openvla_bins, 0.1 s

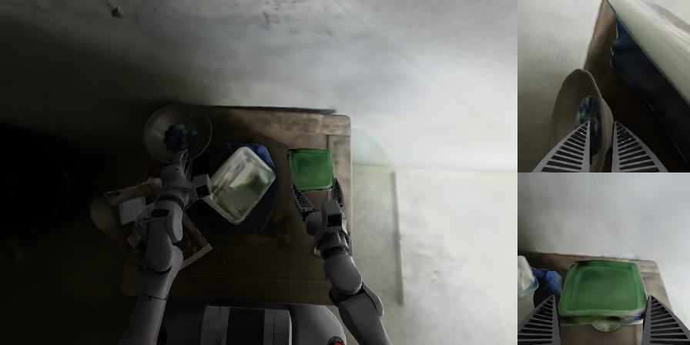R 156 35 1339, -13 -68 73, 99 -10 8, 110. L -213 -43 1405, 3 -53 85, 23 83 51, 26. Camera 1318, 0 -41 -91

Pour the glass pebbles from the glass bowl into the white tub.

128 128 128 128 128 128 255 128 128 128 128 128 128 0
